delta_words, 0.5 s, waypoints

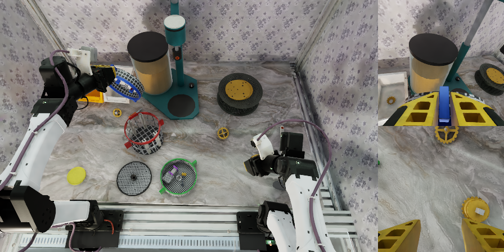R 220 771 277, -35 84 42, 87 13 48, 41. L -268 551 517, 48 31 82, 88 -24 -42, 9. Camera 877, -1 88 48, 100 2 0

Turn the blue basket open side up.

R right 45 down 13 away 10 tipaway 1 cw 22 tipright 7 open 1 L left 127 down 36 away 29 tipnear 22 ccw 17 tipright 4 close 9
